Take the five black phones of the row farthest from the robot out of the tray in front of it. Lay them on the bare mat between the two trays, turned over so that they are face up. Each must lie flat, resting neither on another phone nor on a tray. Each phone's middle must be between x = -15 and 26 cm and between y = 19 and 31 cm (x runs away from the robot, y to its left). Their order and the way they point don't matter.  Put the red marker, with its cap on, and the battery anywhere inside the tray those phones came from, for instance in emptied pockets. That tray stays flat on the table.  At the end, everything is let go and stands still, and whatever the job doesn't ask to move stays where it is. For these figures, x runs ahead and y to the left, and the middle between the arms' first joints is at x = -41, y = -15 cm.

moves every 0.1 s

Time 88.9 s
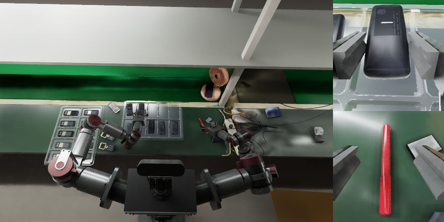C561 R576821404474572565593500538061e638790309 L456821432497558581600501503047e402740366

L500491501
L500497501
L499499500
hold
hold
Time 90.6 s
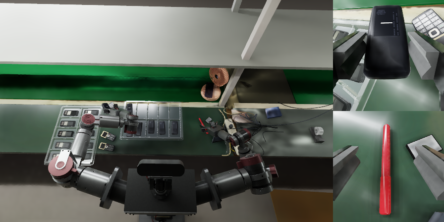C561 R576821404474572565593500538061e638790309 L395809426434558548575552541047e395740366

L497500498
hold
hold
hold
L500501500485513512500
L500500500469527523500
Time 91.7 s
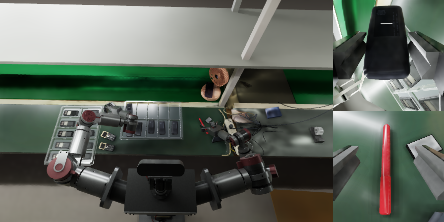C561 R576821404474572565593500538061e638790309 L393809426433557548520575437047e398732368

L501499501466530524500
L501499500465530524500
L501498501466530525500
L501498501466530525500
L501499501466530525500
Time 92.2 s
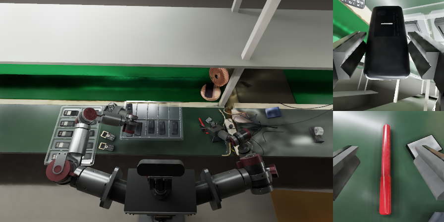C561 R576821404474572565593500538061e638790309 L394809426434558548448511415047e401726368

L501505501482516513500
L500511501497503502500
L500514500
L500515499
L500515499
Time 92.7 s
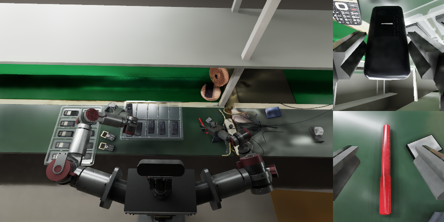C561 R576821404474572565593500538061e638790309 L394815427434558548440499420047e403728368

L500509499
L505507497
L509507495
L507505495
L507506494
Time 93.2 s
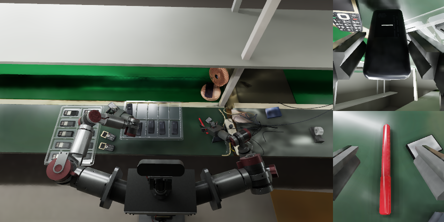C561 R576821404474572565593500538061e638790309 L396817426434557549440499420047e405730367

L509508493
L507506495
L507507495
L509509494
L509510493
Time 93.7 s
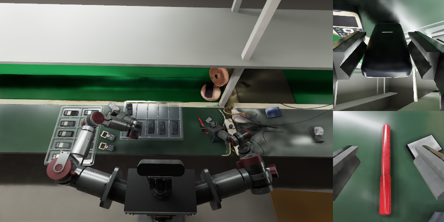C561 R576821404474572565593500538061e638790309 L400821422434557548440499420047e409733366

L508510494500500500506
L507512494
L508513494
L507513495
L506514495
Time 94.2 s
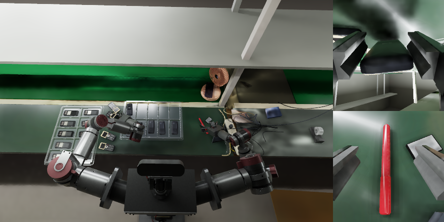C561 R576821404474572565593500538061e638790309 L404826420434558548440500420047e413737364

L504510497
L502507498
L502506498
L501504499500500500514
L501502500500500500511
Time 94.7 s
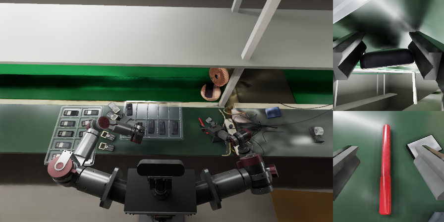C561 R576821404474572565593500538061e638790309 L405829419434558548441499420053e415740363

L500500500500500500508
hold
hold
hold
L500495500
L500489500
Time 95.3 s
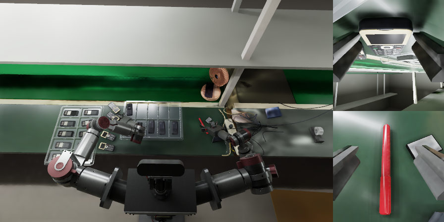C561 R576821404474572565593500538061e638790309 L405828419434557548440499420057e415739364

L500486500
L500486500
L500486501
L500486501
L500486501
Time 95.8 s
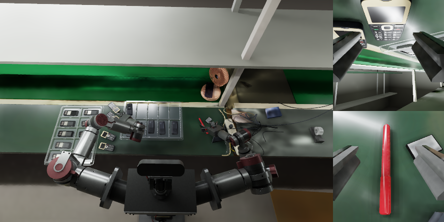C561 R576821404474572565593500538061e638790309 L405822419434557548441500420057e413734365

L499486500
L499487500
L500488501
L500493501516486488500
L500498500531473477500
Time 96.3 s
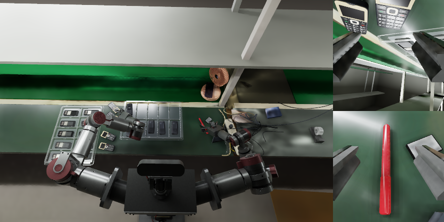C561 R576821404474572565593500538061e638790309 L405816419434557549449514415057e411731366

L499500500534470475500
L499501499534470475500
L499501499534470476500
L500501499534470476500
L500501499534471475500
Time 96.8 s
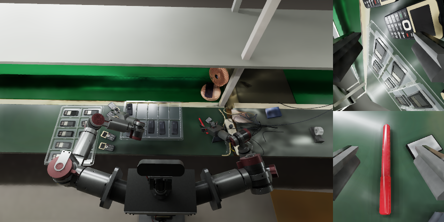C561 R576821404474572565593500538061e638790309 L405816419434557548528579445057e408737365

L500501500534471475500
L499501500534470475500
L499501499534470475500
L499501499534470475500
L499501499534470475500
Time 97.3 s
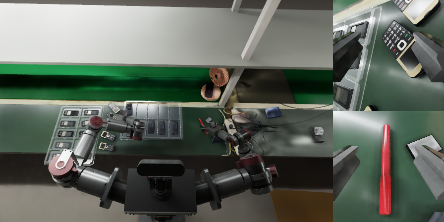C561 R576821404474572565593500538061e638790309 L405816419434558548572566520057e405743365

L499502499519484487500
L500502499503497498500
hold
hold
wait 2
L502499507503502499500e497499501
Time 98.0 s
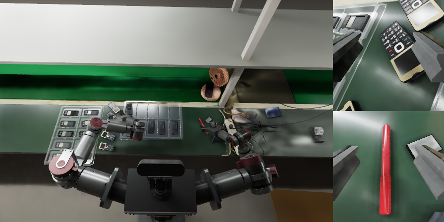C561 R576821404474572565593500538061e638790309 L405816418433558547575552541057e405745364

L509498522509506495500e490496503
L519497538515512489500e480492505
L529496544517517485500e472489506
L537498536514519482500e468487506
L542502521510520480500e466487504
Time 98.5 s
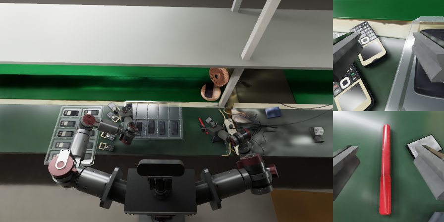C561 R576821404474572565593500538061e638790309 L420817435466556575594520528057e394741366

L541505505505519481500e468488502
L532507494501515485500e475490501
L519504493500509491500e485494500
L507501497500503497500e494498500
hold
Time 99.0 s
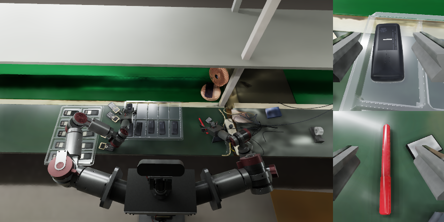C561 R576821404474572565593500538061e638790309 L432819434491558581599501511057e384738367

hold
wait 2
L501505502e501502500
L503513506e506507499
L504515506e507508499
L503509502e504505499
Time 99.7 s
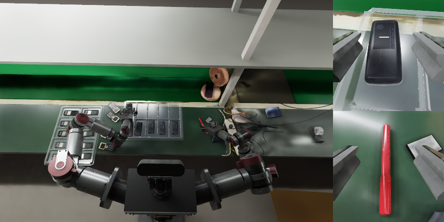C561 R576821404474572565593500538061e638790309 L433823436491558581599501511057e386739367

L501503500
hold
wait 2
L502502504500500500492
L502504508500500500492
L502505505500501500495
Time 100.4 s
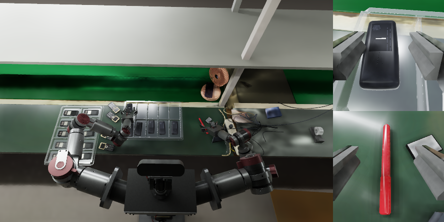C561 R576821404474572565593500538061e638790309 L434824438491558581599500511050e387740367

L501506501
L499505500500500500505
L498503501500500500505
L499504500
L499507500
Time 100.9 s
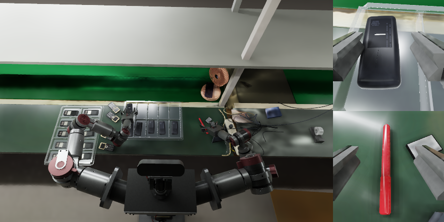C561 R576821404474572565593500538061e638790309 L434826438492558581599500510054e387741366

L500505499500500500496
hold
L501501499500499500494
L502501499
L504501498499500500493
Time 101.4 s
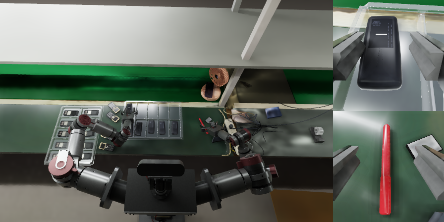C561 R576821404474572565593500538061e638790309 L434827438490557582599501511051e388742366

L505500498499500500494
L505500499500500500491
L505500499500501500493
L504500498
L502498499
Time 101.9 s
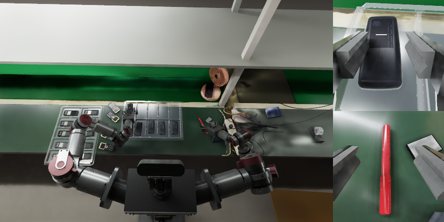C561 R576821404474572565593500538061e638790309 L435826438490557581599502511042e389741366

L501493499
L500488500
L501491500
L497490502500499499516
L495488502500499500516
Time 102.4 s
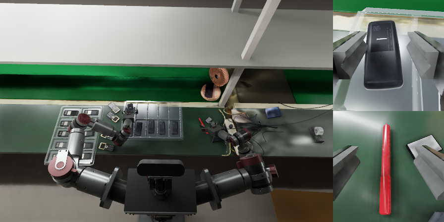C561 R576821404474572565593500538061e638790309 L435823438491558581599501511051e388739367

L495488502501500500511
L497494501
L498499501
hold
hold
L500503500e501501500
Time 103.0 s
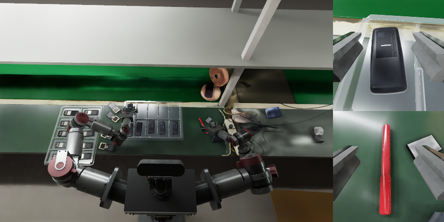C561 R576821404474572565593500538061e638790309 L434820438491558581599501511057e386738367

L500509500e502505499
L500511500e503506499
L500507499e502504499
hold
hold
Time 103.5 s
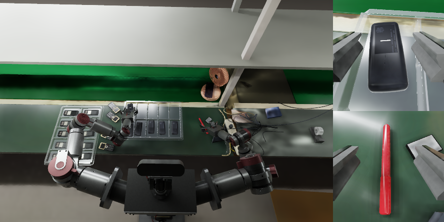C561 R576821404474572565593500538061e638790309 L434823438491558581599501511057e386739367

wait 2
L501502495500500500495
L501505489500500500495
L501505490500500500491
L500505496499500500494
L500506499
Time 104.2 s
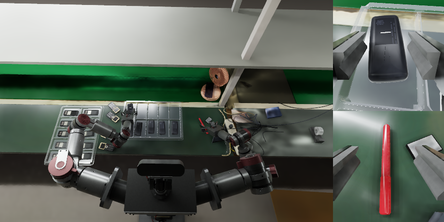C561 R576821404474572565593500538061e638790309 L434825435491558581599500511048e387741366

L500507500500500500504
L500507500
L500506500
L500506499
L500505499
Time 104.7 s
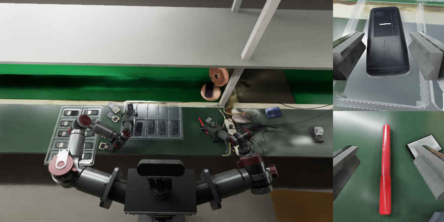C561 R576821404474572565593500538061e638790309 L434828435491558581599501511051e388743366

L500504500
L500503500
L500502500
L500501500500500500495
L500501500500500500495
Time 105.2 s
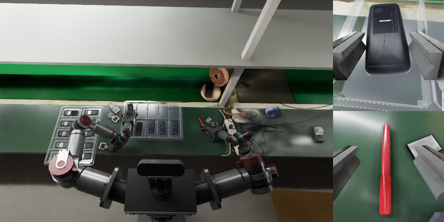C561 R576821404474572565593500538061e638790309 L434829435491558581599501511049e388743366

L500500500500500500489
L500500500500500500489
L500500500500500500495
L500500500500500500495
L500496500500502500495
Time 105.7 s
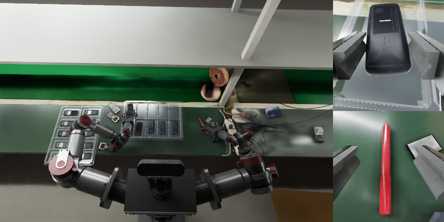C561 R576821404474572565593500538061e638790309 L434829435491558581599501511047e388743366

L500492500500503500505
L499489500500503500500
L500487501
L499486501
L500485501
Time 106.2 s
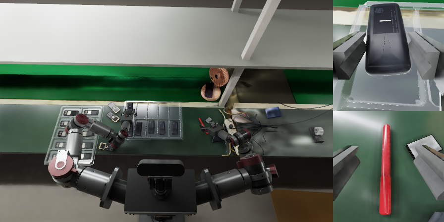C561 R576821404474572565593500538061e638790309 L434824435494558581600501507047e384740366

L500485501
L500485501
L499491501
L499497501
hold
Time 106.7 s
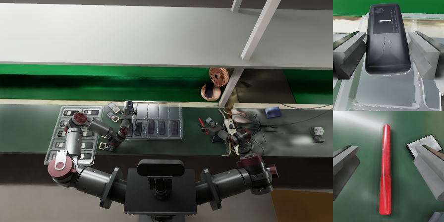C561 R576821404474572565593500538061e638790309 L434820435494558581600501507047e384737367

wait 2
L496499501500500502500e500500500
L486495502500497506500e503501500
L472491501499492511500e508502500
L461490495497488516500e512504500
L453489486494486520500e515505500
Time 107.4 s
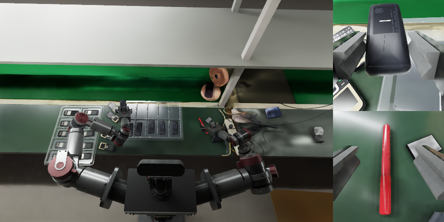C561 R576821404474572565593500538061e638790309 L420815434472557577596522519047e387738367

L451491473489486522500e516505500
L453491461484486522500e517505499
L459490453481488522500e517505499
L466490450479490520500e516506498
L474491452480493517500e513505498
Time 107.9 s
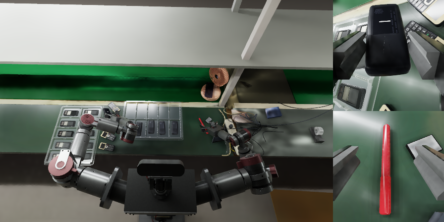C561 R576821404474572565593500538061e638790309 L397809413435558549573564522047e394740366

L483492461483495512500e510504498
L491494476489497507500e507502499
L497498491496499503500e503501500
hold
hold
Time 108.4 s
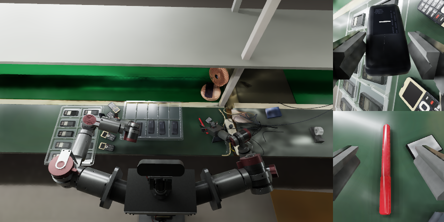C561 R576821404474572565593500538061e638790309 L394807404428557539566573515047e397741366

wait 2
L500500500483513509500
L501500500466527518500
L501498501463530520500
L500498501463530520500
L500499501463529520500
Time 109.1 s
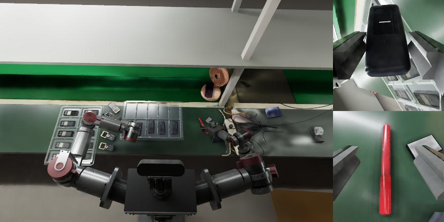C561 R576821404474572565593500538061e638790309 L394808404428558539527575439047e399735367

L500499501464529520500
L501499501464530520500
L500499501463530520500
L500498501463530520500
L500498501463530520500
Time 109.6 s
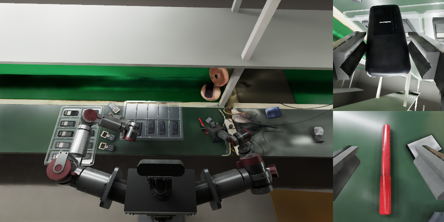C561 R576821404474572565593500538061e638790309 L394808404428558539460511409047e401729368

L501505501480516511500
L501511501497503502500
L501514500
L500515499
L500515499
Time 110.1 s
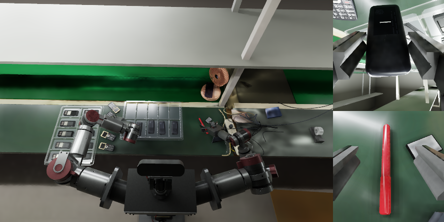C561 R576821404474572565593500538061e638790309 L394813405429558540451499413047e403731367

L504512497
L509510495
L507506497
L508505496
L510507494
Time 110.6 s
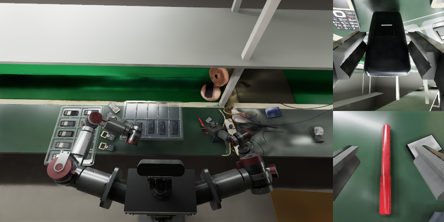C561 R576821404474572565593500538061e638790309 L398817403429558540451500413047e407734366

L508506495
L507507495
L508509494
L509510494
L509511494
